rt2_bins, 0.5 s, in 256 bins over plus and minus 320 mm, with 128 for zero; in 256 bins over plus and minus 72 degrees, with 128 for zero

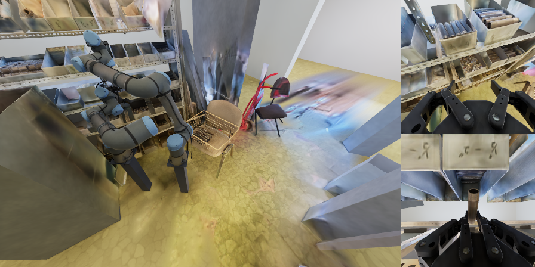R 532 385 886, 81 53 -24, -54 84 0, 22. L 374 292 475, 71 15 -69, 21 -98 0, 88. Camera -583 -447 1065, 71 3 -70, 4 -100 0

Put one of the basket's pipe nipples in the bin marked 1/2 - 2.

0 141 132 104 105 149 125 254 128 128 128 128 128 128 0
